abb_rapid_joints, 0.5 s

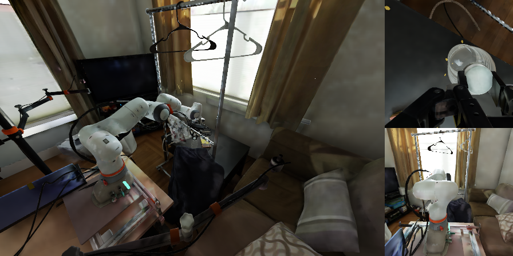R joints 6 71 -5 -57 1 117 -25, 713 29 216, -19 -8 -98, -47 88 2, 29. Camera -76 -652 1068, 61 55 -57, 67 -74 0
MoveAbsJ [6.4,71.4,-4.7,-57.0,1.0,117.0,-25.2], vmax, fine, tool0;
g_MoveTo 29.3;

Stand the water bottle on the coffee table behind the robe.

MoveAbsJ [4.8,70.5,-5.3,-58.9,0.5,118.9,-29.7], vmax, fine, tool0;
g_MoveTo 0.0;
